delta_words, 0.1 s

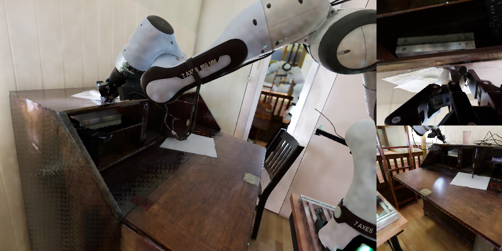R -266 170 653, -54 72 44, -63 0 -78, 20. Camera 434, 5 33 94, 99 -16 0

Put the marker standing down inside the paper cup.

R right 2 near 2 tipaway 0 close 20
